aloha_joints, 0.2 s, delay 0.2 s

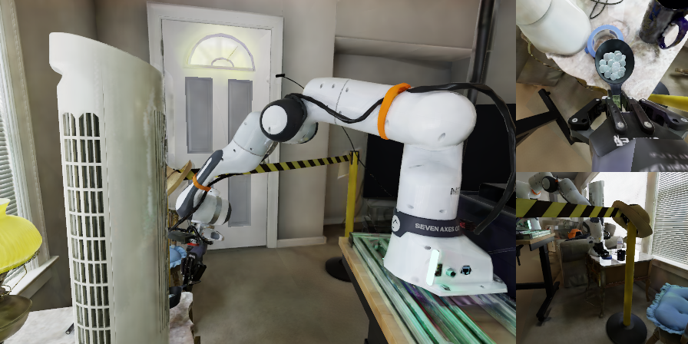R joints -27 76 4 -74 37 140 75, 637 -200 71, 15 42 -89, 76 -63 -17, 23. Camera 320 562 599, 9 -98 -16, -100 -9 -1
[-0.477, 1.324, 0.073, -1.292, 0.641, 2.443, 1.316, 0.26]

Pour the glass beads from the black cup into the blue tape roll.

[-0.440, 1.192, 0.102, -1.510, 0.800, 2.532, 1.581, 0.00]
